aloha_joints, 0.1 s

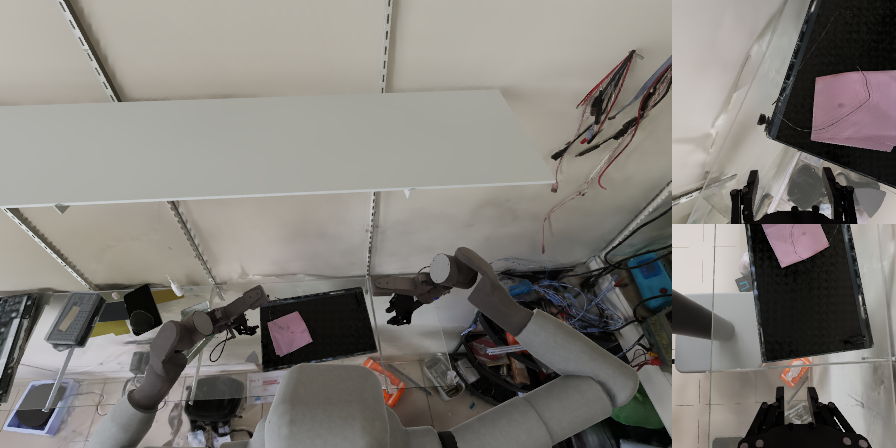R joints 123 70 -114 -115 44 39 68, 343 -181 134, 1 43 -90, 100 -3 0, 25. L joints -14 57 7 -132 11 64 -75, 392 215 80, 46 -32 -83, -85 -44 -29, 70. Camera -56 -5 1047, 62 -4 -78, -6 -100 0
[-0.239, 0.996, 0.117, -2.308, 0.197, 1.111, -1.314, 1.00, 2.139, 1.221, -1.996, -2.011, 0.775, 0.674, 1.184, 0.36]

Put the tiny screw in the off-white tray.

[-0.349, 1.034, 0.226, -2.276, 0.209, 1.108, -1.365, 0.42, 2.139, 1.221, -1.996, -2.011, 0.775, 0.674, 1.184, 0.37]
